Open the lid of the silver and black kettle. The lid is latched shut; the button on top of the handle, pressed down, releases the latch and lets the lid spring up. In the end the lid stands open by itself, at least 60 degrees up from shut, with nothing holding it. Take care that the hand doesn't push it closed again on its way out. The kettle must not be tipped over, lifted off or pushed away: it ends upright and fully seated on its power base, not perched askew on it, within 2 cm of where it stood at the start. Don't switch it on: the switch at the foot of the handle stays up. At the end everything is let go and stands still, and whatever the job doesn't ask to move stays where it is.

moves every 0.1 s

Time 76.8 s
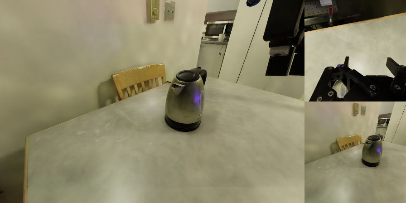C531 R554523295498596471412484456087e650418252

R499497515501500501460
R499494530502500501460
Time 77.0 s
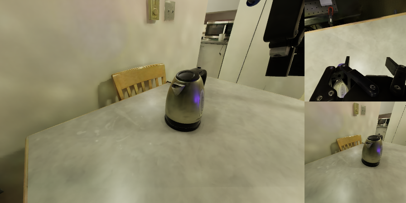C531 R554522295497596471411484456080e650418253

R498491544502500502460
R498493539502499502460
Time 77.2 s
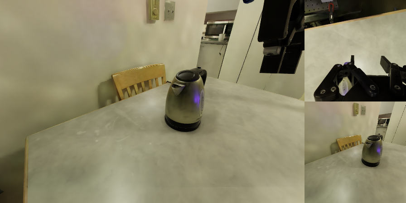C531 R554521301496596472411483457060e650418254

R498495541502499501460
R498496543503498501460
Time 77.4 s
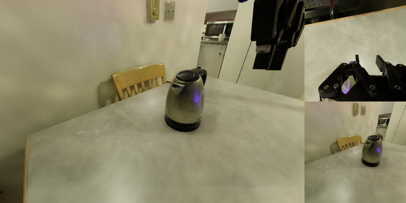C531 R554520306494596473411483457040e648418256

R497495549503498501460
R498496539502498501464
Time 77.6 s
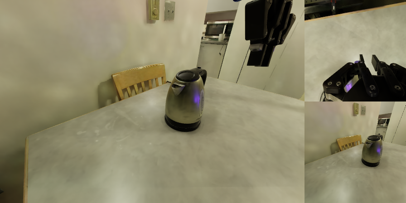C531 R554519312493596474412482457021e647418258

R498497541502498501474
R498497544503498500484
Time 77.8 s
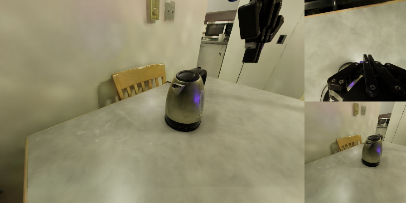C531 R553519317493596474412482457003e645418260

R498496550503498501493
R498497540503498500500
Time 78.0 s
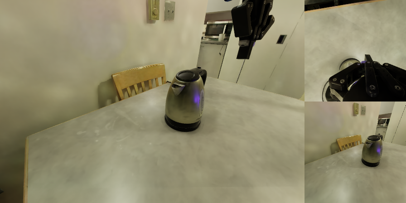C531 R553519324492597476412482456000e643419262

R498498541502498501500
R498499544503498500500
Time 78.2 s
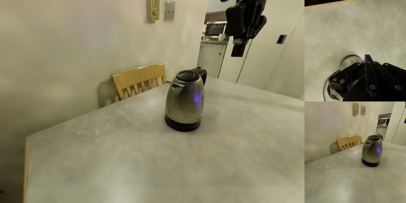C531 R552518329491597477412481456000e642419265

R498498550503498501500
R498499540503498500500
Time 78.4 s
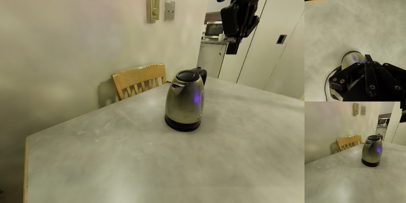C531 R552518335490597478412481456000e640420267

R498500542503498501500
R498501544503498501500
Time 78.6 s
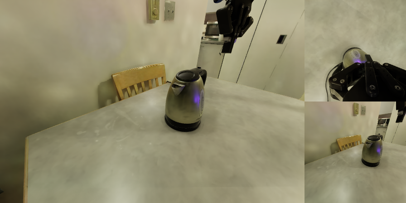C531 R552518340489597479412481456000e638420270

R497500551503498501500
R498500541503498501500
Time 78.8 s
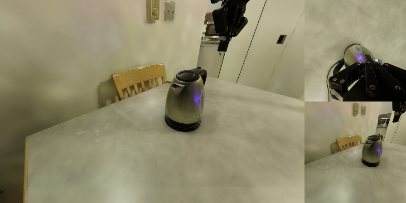C531 R552518346488597480413480455000e637421273

R498502544503498501500
R497503545503498501500
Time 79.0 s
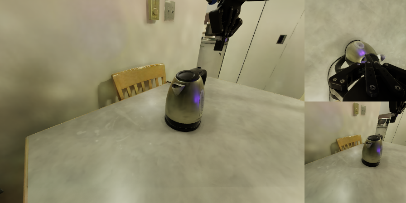C531 R551518351487597481413480455000e635422275

R497503551504498501500
R497503541503498500500
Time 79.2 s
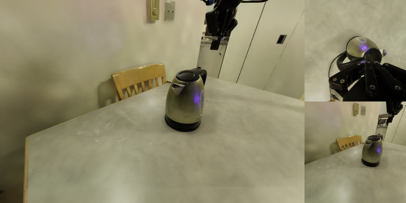C531 R551518357486597482413479455000e633424278

R497507541503498500500
R496510539503498500500
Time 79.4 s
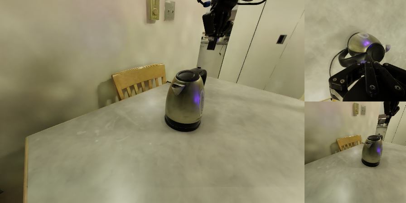C531 R550519362486597482413479455000e631425281

R496511539503498501500
R497511537503498501500
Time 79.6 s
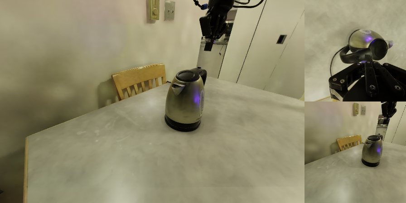C531 R550521366485598483413479454000e630427284

R497508530503499501500
R497509520
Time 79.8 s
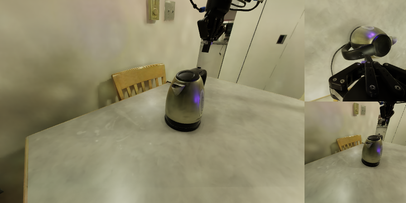C531 R550523370485598484413479454000e628428287

R497510512
R497510506
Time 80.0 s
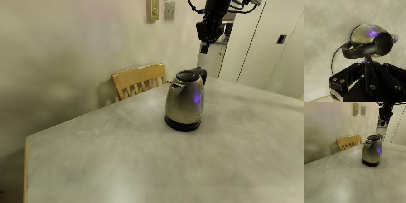C531 R549524371485598484413479454000e628429288

R497510504
R497510503
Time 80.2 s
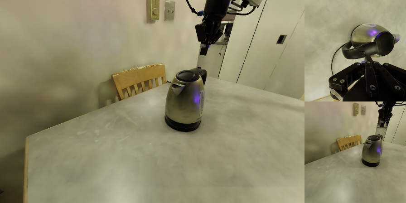C531 R549526372485598484413480455000e627429288

R497510502
R498511501
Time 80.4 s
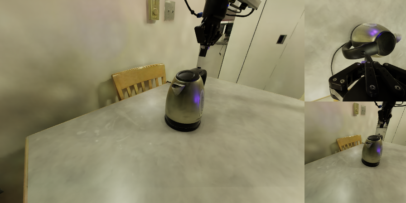C531 R549527372485598484413480455000e627430289

R498509500
R499506500
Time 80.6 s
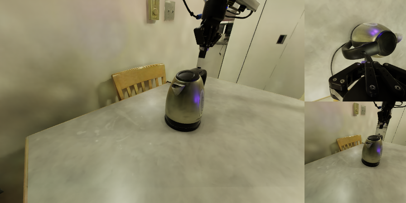C531 R548528372485598484413480454000e627430289

R499503499
R500502499
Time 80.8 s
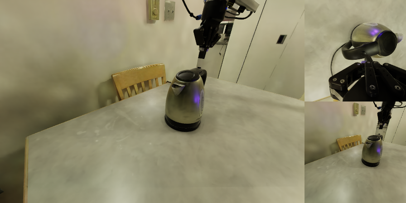C531 R548529372485598484413480454000e626430289

hold
hold
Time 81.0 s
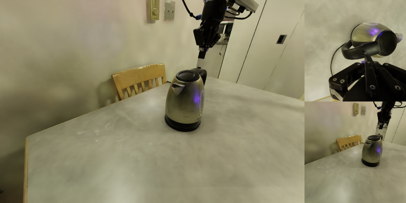C531 R548529372485598485414480454000e626430289

hold
R501501498
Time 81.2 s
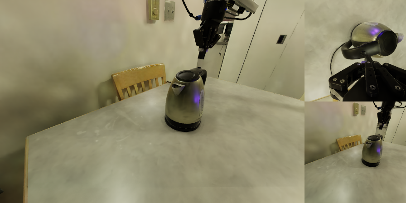C531 R548529372485598485414480453000e626430289

R501499498
R501498499
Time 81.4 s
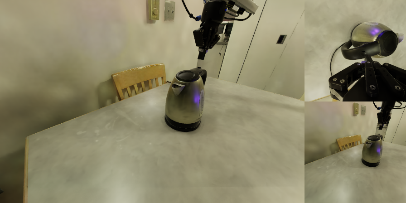C531 R548529372485598485414480453000e626430289

R502498499
R502498499
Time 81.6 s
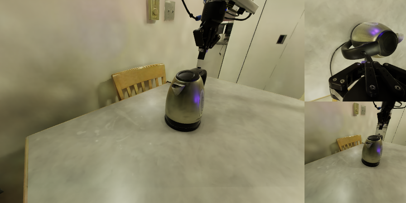C531 R548529372485598485414480453000e626430289

R502498499
R501498499
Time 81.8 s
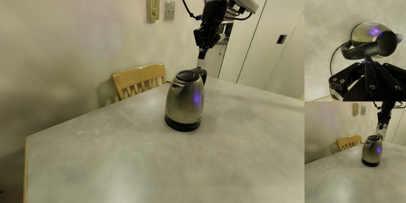C531 R548529372485598485414480453000e627430289

hold
hold
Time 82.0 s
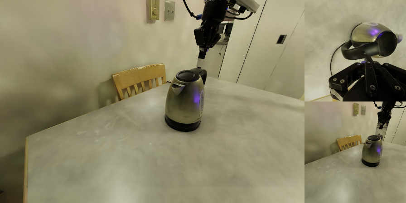C531 R548529372485598486414480453000e627430289

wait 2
R501504500
R502506500500499500500
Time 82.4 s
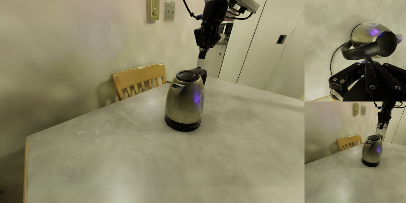C531 R548529372485598485414480453000e627430288

R502509500
R502510500501498500500
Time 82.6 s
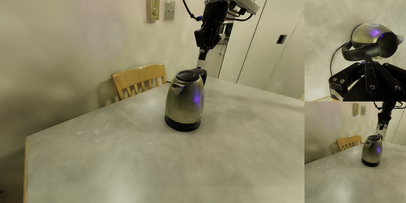C531 R549530371485598485414480453000e627430288

R502509500
R501509500
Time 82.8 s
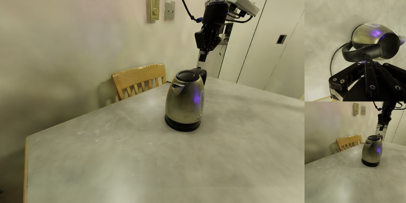C531 R549531371485598486415480452000e627430288

R500509500
R499509500
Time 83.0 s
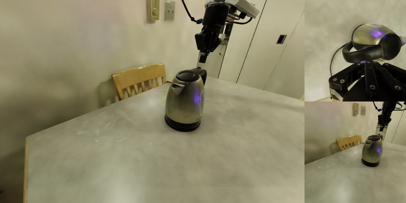C531 R550533371485598486415480452000e627430288

R498510500
R497509500
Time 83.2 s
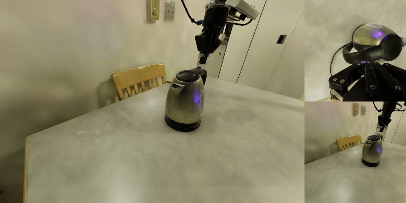C531 R550534371485598486415480452000e627430288

R496510500
R496511501
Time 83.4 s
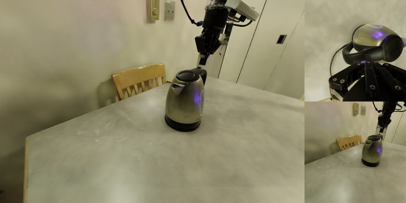C531 R550535370485598486415480452000e627430288

R495512501
R495513501
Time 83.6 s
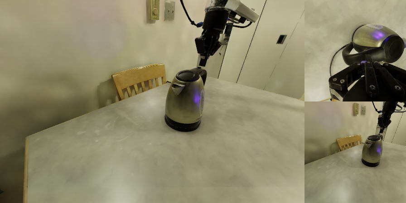C531 R550536370485598486415480452000e627430288

R495512502
R494512502
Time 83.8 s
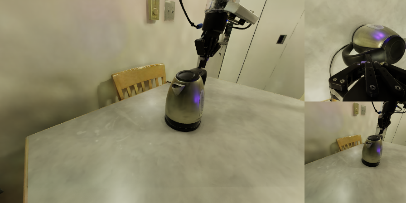C531 R550537370485598486415480451000e626430289

R494512502
R494514502
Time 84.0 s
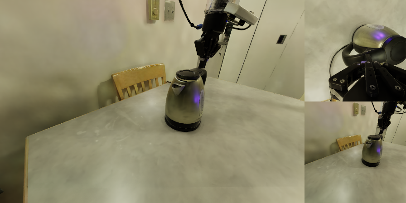C531 R550537370485598486415480451000e626430289

R494516501
R494516501
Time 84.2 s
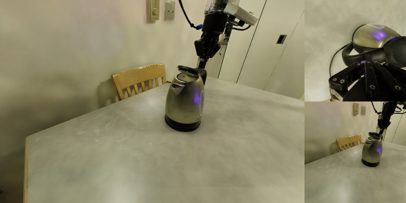C531 R549537370485598487415480451000e626430289

R500500500
hold
